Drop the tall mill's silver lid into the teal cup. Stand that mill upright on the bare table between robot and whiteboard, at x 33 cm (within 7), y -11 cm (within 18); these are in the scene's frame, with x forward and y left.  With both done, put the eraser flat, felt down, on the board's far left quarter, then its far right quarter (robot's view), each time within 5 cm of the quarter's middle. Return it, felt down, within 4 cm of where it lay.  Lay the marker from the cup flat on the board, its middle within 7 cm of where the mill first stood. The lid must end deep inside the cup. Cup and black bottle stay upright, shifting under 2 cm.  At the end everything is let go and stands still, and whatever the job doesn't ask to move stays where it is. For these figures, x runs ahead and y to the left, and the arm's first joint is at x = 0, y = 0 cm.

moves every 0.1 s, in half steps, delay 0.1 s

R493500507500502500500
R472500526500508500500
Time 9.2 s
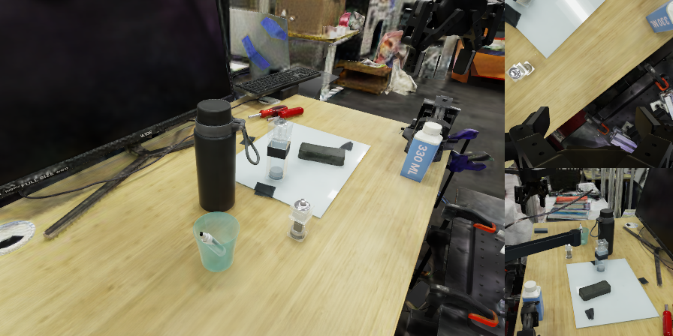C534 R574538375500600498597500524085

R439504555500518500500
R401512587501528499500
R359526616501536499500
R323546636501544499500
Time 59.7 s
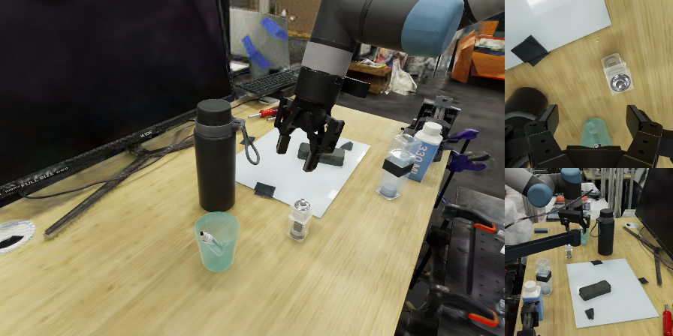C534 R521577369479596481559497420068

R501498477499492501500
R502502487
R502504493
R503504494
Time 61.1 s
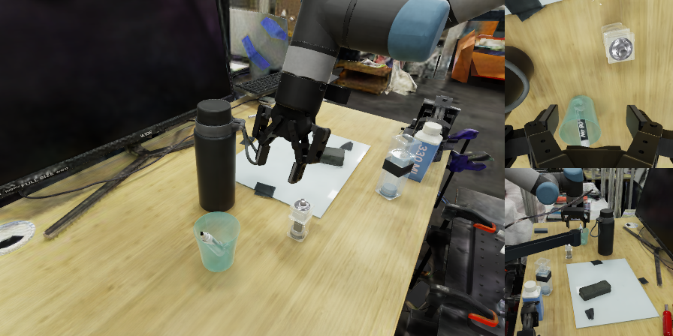C534 R504579356478594473576499435068

R366526390494454517500
R415518427495470510500
R453510459497484506500
R475506479500492503500
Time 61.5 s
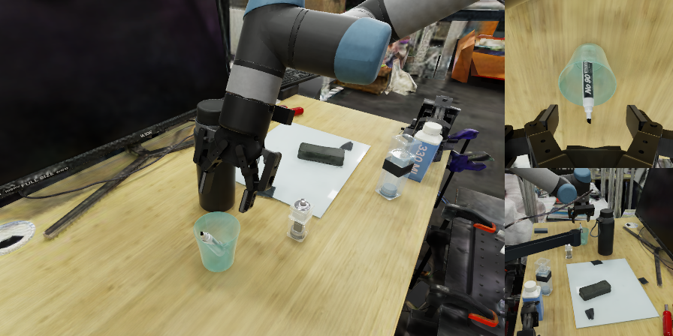C534 R489582343477591467587503450068

R486504491
R492502497
R494502500
hold
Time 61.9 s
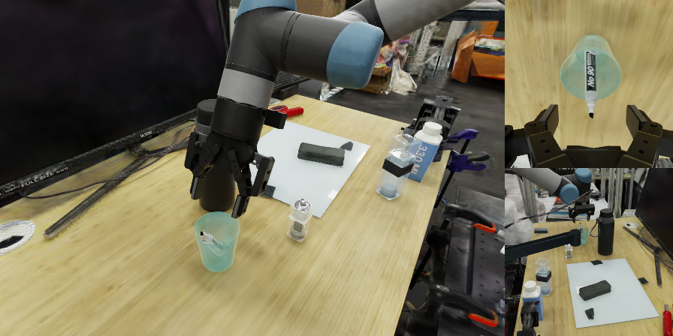C534 R487582342477591466587504452068

hold
hold
hold
hold
R500508497500500500460
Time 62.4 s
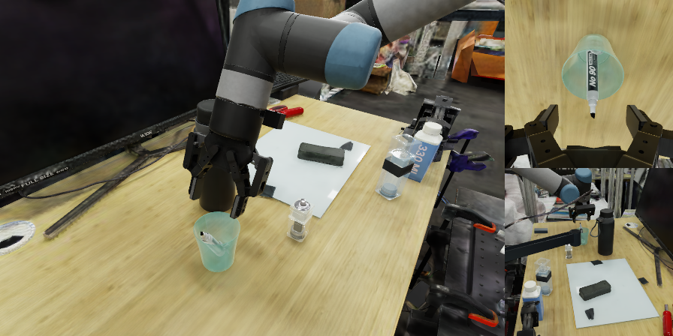C534 R487582342477591466587504452068

R497514494500500500460
R497522491500500500460
R496526490
R496528487499500499468
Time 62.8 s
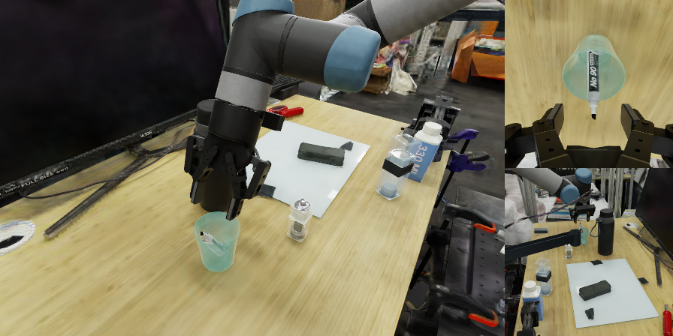C534 R487584342477591467587504452044

R498528489499500499483
R498526489
R498524489
R498522489
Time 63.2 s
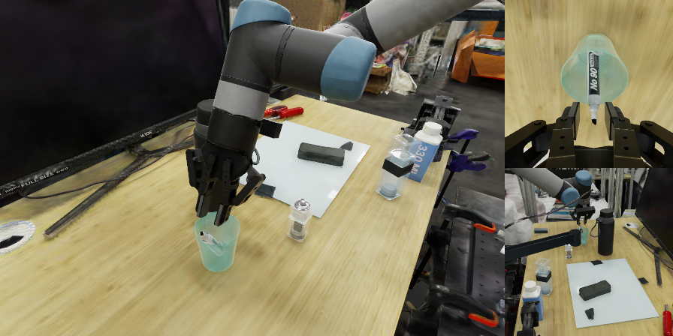C534 R486587341477591466587504452026

R499520490
R499518490
R500518492
R500516492
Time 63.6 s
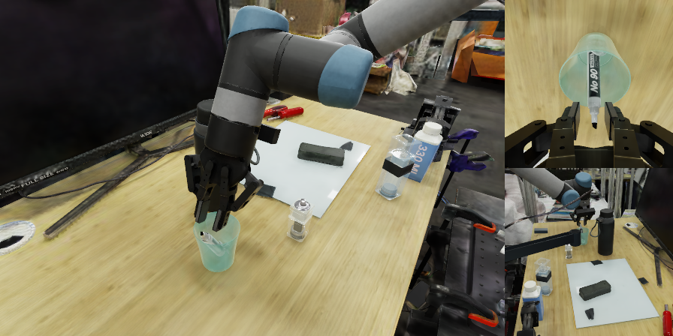C534 R485589340477591466587504452026

R500514492
R500514492
R502512493
R502512493
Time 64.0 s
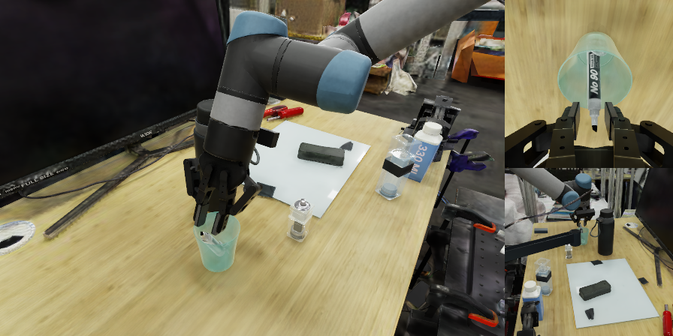C534 R485590339477591466587504452026

R502512493
R502512493
R502512493
R502512493
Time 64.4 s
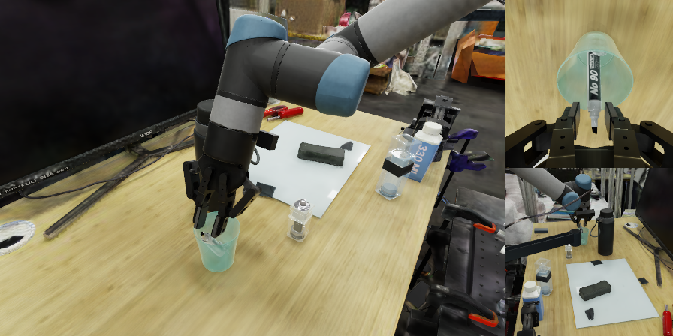C534 R485591339477591466587504452026

R502512493
R502512493
R502512493
R502510493
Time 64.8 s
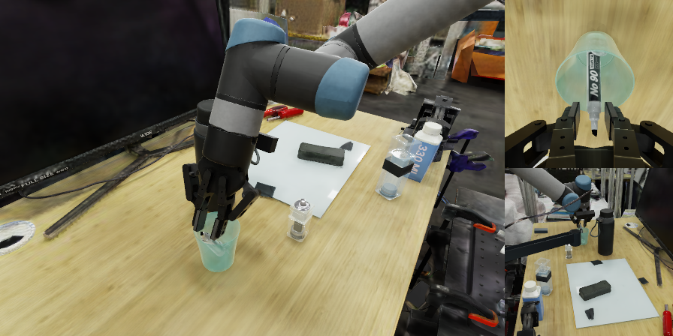C534 R484592339477591466587504452026

R503508494
R503506494
R504506496
R503504497
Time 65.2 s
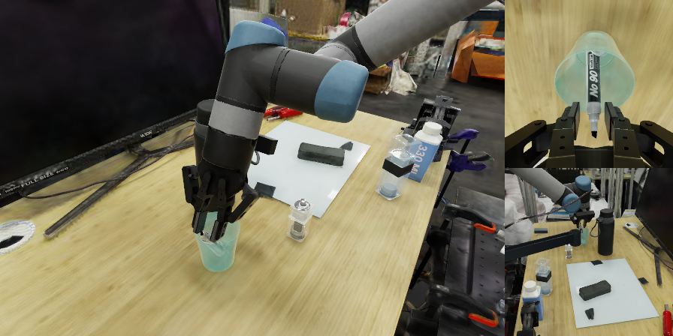C534 R485592338477591466587504452026

R503504497
hold
hold
hold
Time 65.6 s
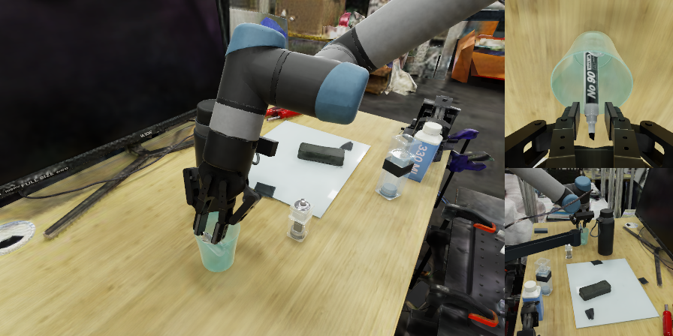C534 R485593338478591466587504452026

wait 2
R499498501500500500474
R499498501500500500474
R499498501500500500474
hold
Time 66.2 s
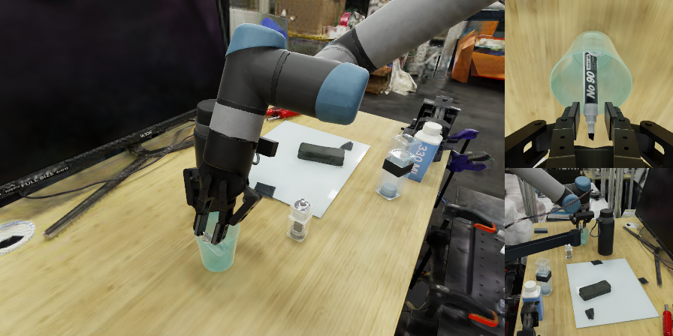C534 R485593338478591466587503452016

R499498501500500500484
R499498501500500500486
R499498501500500500486
R487468495500500500486
R465398481
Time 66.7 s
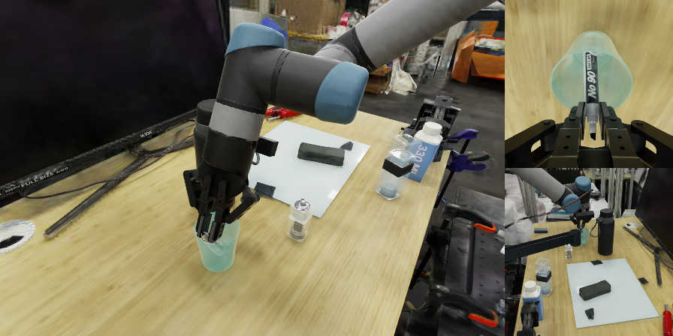C534 R485593338478591466587503452014

R450328462
R450306456
R463340461
R480390472
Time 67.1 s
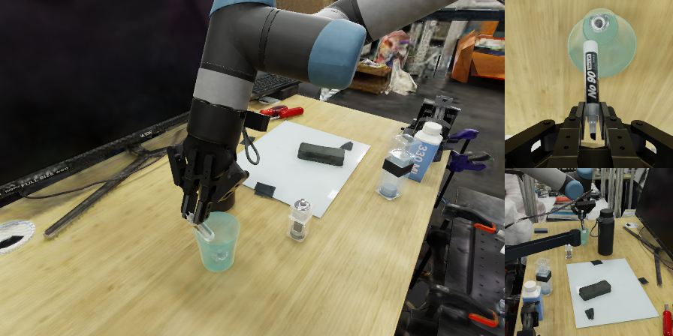C534 R479575334478591466587503452014

R489436483
R495466491
R499482496
R500490497
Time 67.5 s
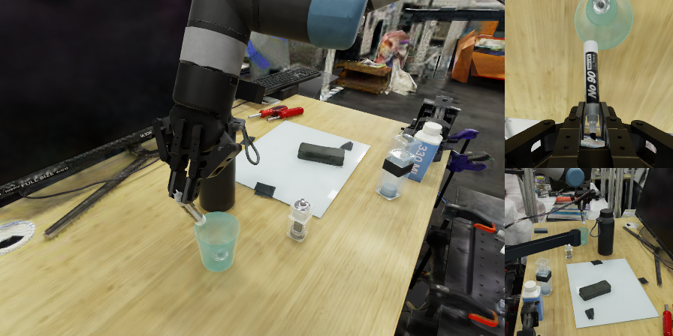C534 R478568332478591466587503452014

R501494499
hold
hold
hold
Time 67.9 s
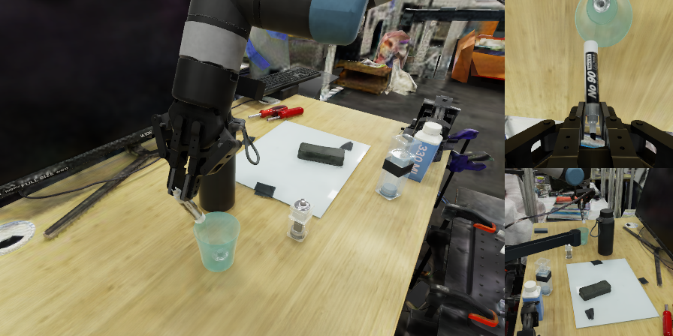C534 R478567332478591466587503452014

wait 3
R504504507500504497490
R513504526499516490490
R531502553496532479490
R551502587495550466490
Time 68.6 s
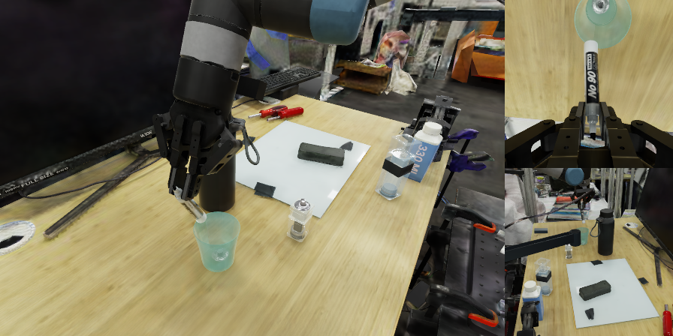C534 R479567333478592467586502449014

R577498617494568453490
R600494642495584442490
R624488655494598432490
R643480662495606425490
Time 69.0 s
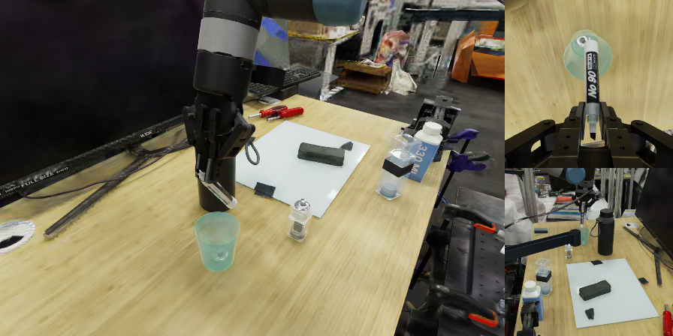C534 R488567348488594469566484426014

R661472659498612422490
R671466650500612421490
R671460636500606424490
R665456617502598429490
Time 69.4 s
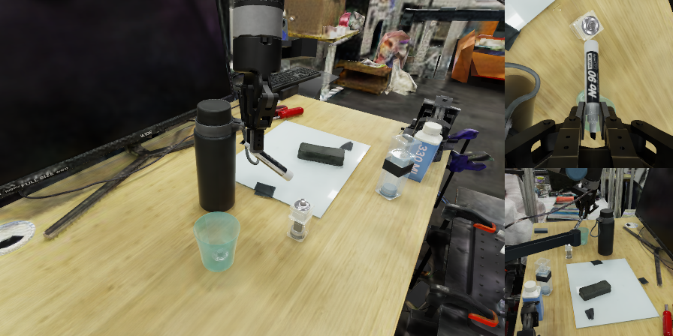C534 R508565366506595470518469407014

R651456597503586436490
R628458575503572448490
R596466553503552459490
R561476533501534475490
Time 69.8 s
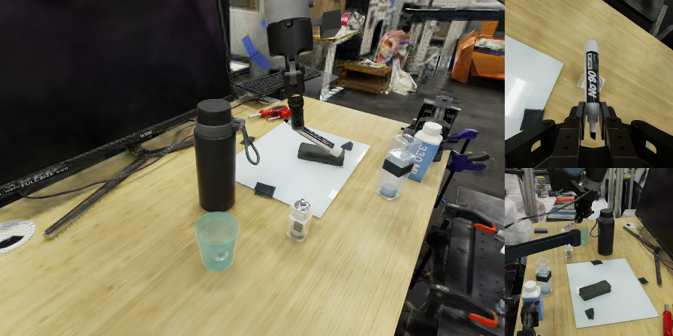C534 R525560377519592466477471407014

R535484519500520486490
R517490512502510493490
R507494507500504497490
R503494506
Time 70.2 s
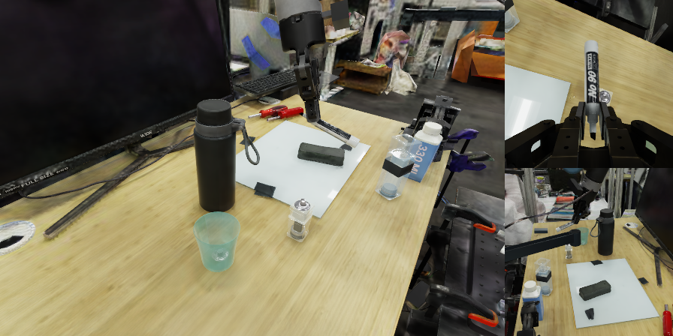C534 R529559379522591465468473409014

R501496504
R500496503
hold
hold
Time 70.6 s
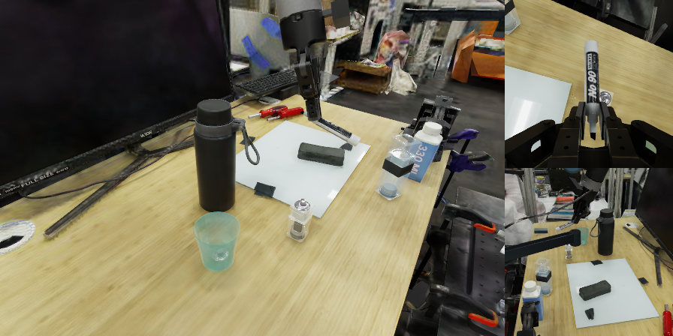C534 R529558380522591465468473409014

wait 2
R494510508500504497490
R478530535502512490490
R457566571503524480490
R436608613504536469490
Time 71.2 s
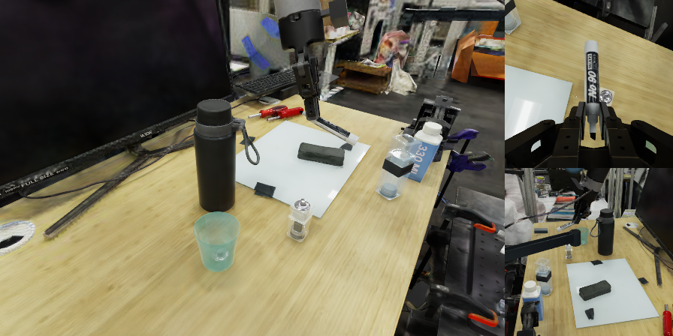C534 R528559382523591464465474410014

R422654645506548459490
R417696663507556452490
R436664631505544462490
R444684627506544459490
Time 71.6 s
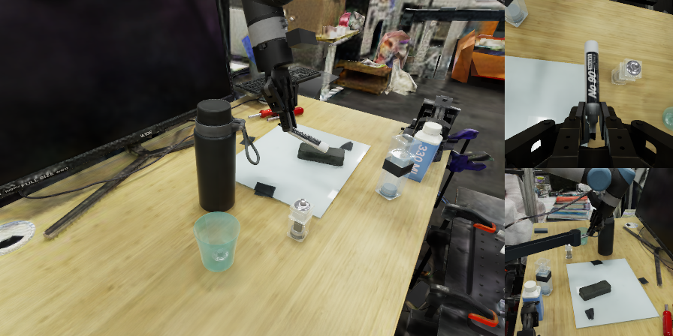C534 R518577399530587461444483419014

R455690616507542461490
R464690605505540462490
R476662583505534468490
R486616555504524477490
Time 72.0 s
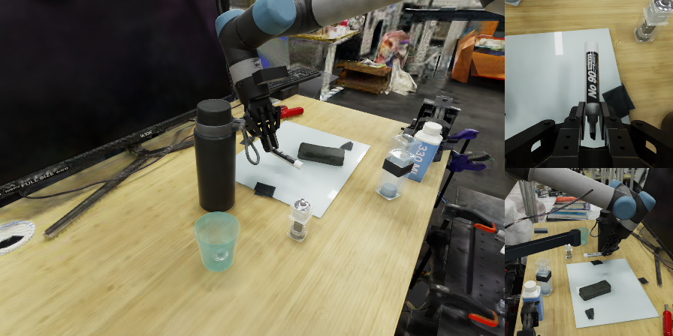C534 R513598413537583458430495429014

R493574531503514486490
R498542516502508493490
R500522506
R500514503
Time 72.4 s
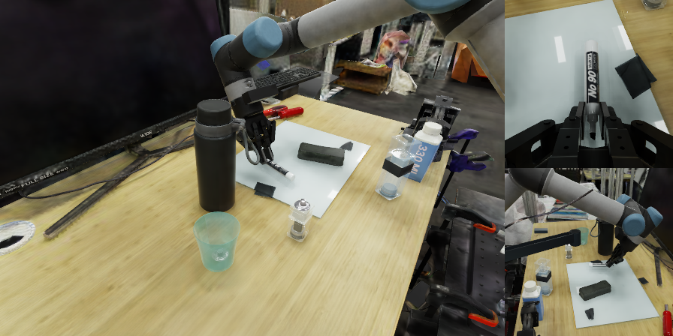C534 R512606417539581457426500433014

R500508500
R500506500
R500504500
hold
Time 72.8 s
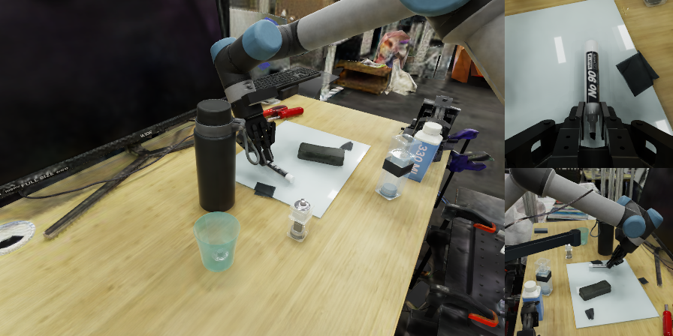C534 R512608417539581456425500434014

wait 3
R500500500
R500502500
R500504500
R500506500
R501508499
R501510499
R501510499
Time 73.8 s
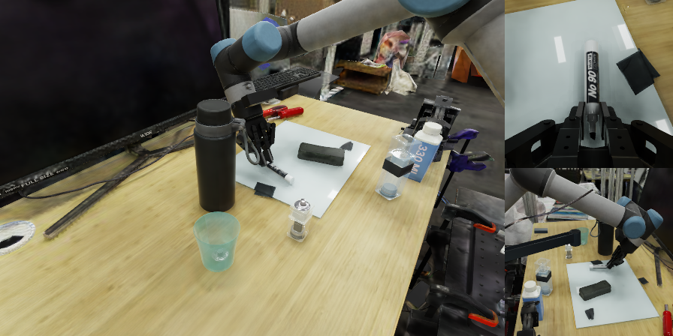C534 R512608417538581457425500434014

R501510499
R501510499
R503512497
R503510497
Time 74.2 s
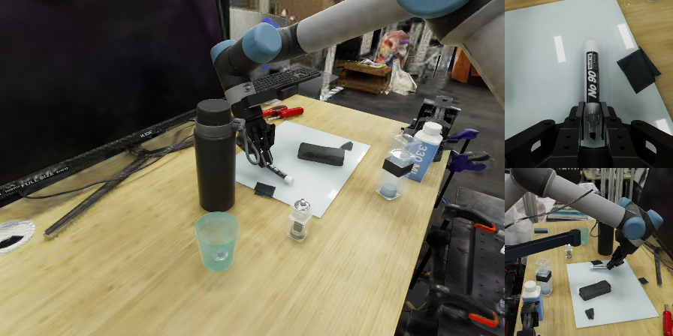C534 R512609417538582457425500434014

R503508497
R503506497
R503504497
R503502497
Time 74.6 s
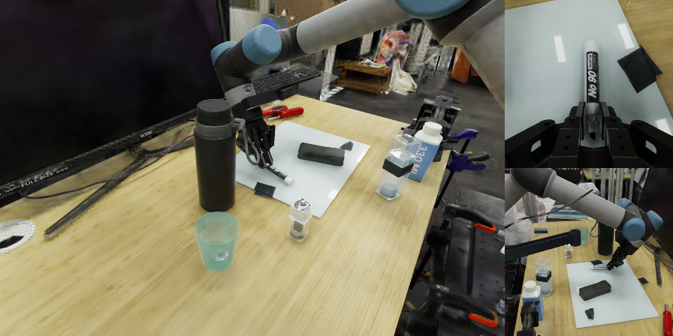C534 R512610417538581457425500434014

R501502499
hold
R500500500500498500528
R500498500500500500528
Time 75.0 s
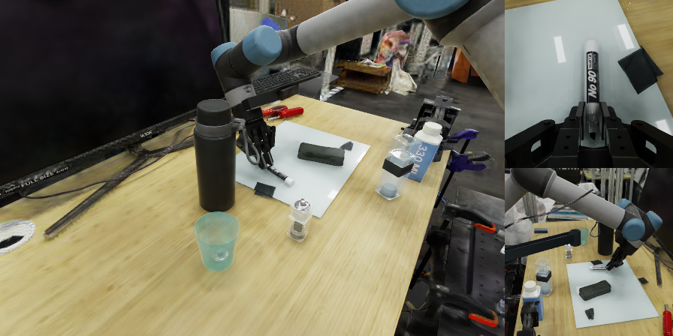C534 R512610417539581456425500434014

R500486500500500500528
R499474499500500500528
R499464499500500500523
R499452501500500500508
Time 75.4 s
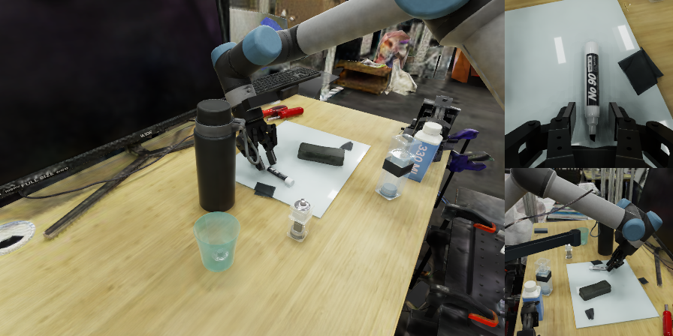C534 R513609416539581456425500434042

R497446503
R497442503
R496440504
R496440504
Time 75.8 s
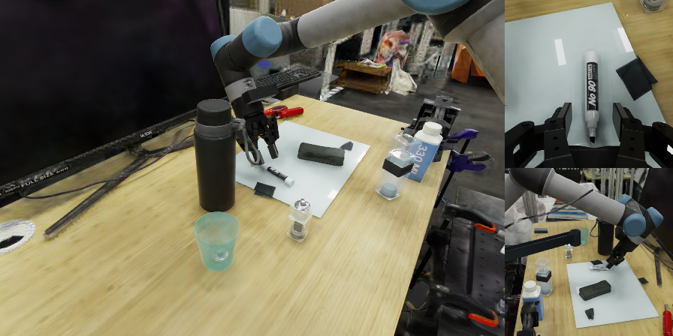C534 R513604416539580456425500434042

R496452504
R496464504
R497474503
R497482503
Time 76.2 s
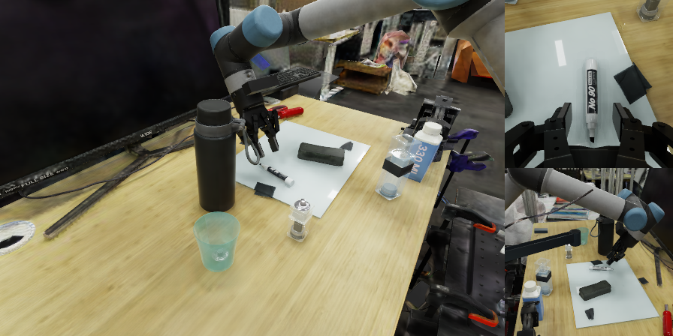C534 R513600416539580456425500434042

R497486503
R497492503
R499496501
hold
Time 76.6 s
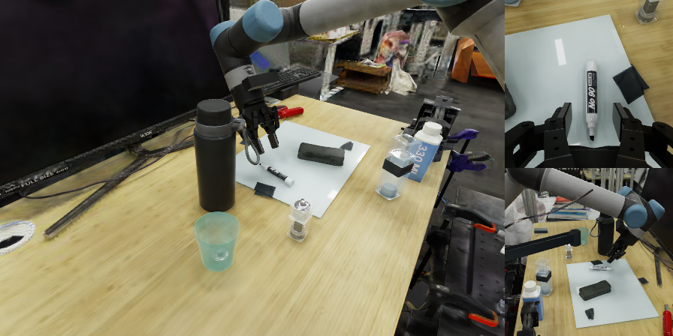C534 R512598417539581456425500434042

hold
R499504499
R499504499
R499504499
R500504500
R501504499
R501504499
R501504499
R501504499
R501504499
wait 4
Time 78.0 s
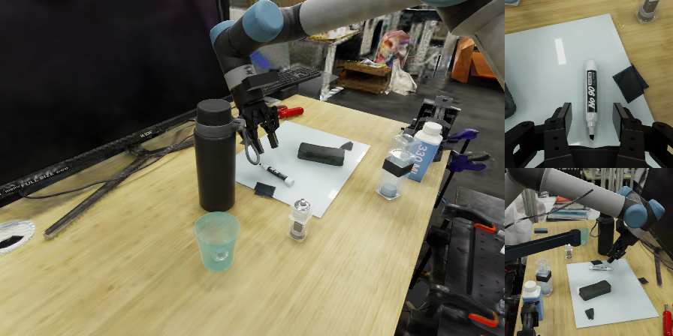C534 R512598417539581456425500434042

hold
hold
hold
hold
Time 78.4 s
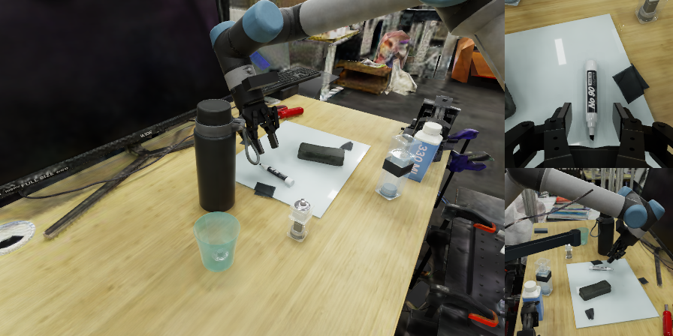C534 R512598417539581456425500434042

done
